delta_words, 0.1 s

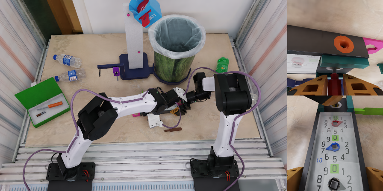R 130 943 479, -85 52 -9, -11 0 99, 68. L 4 916 460, -24 85 47, -91 -4 -40, 14. Camera 967, 0 87 49, 100 1 0

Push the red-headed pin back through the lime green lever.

R right 1 down 3 near 1 tipaway 0 close 41 L down 7 near 1 tipaway 0 close 6
